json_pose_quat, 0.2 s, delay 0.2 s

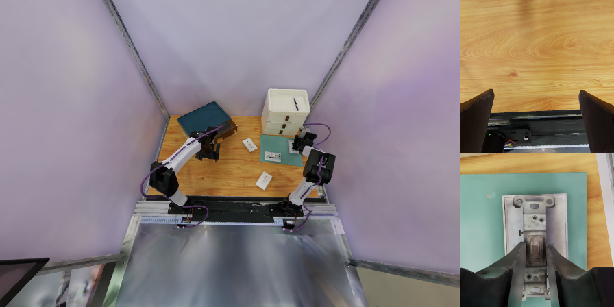R 449 -439 51, 77 -9 -63, -13 -99 -1, 22. L 272 168 145, 24 -2 -97, -7 -100 0, 85. Camera -158 25 954, 50 1 -86, 2 -100 0
{"right": {"position": [0.449, -0.439, 0.051], "rotation": [0.024, 0.901, -0.058, 0.428], "gripper": 0.022}, "left": {"position": [0.272, 0.168, 0.145], "rotation": [0.004, 0.992, -0.036, 0.123], "gripper": 0.085}}

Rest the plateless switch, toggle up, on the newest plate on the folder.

{"right": {"position": [0.449, -0.440, 0.051], "gripper": 0.046}, "left": {"rotation": [0.003, 0.992, -0.036, 0.123]}}
